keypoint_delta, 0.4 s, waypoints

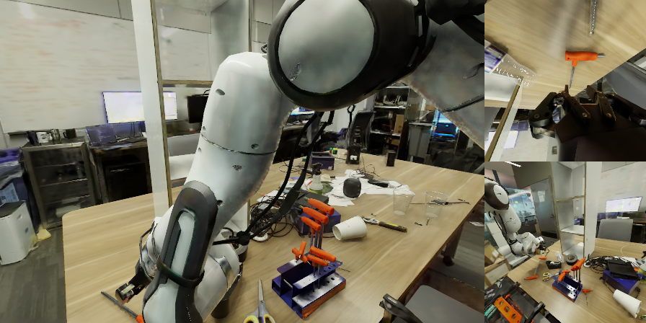R -263 469 480, -52 80 30, -52 -1 -86, 45. Camera 573, 0 27 96, 100 0 0

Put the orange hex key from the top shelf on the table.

R513479491509506502505507493
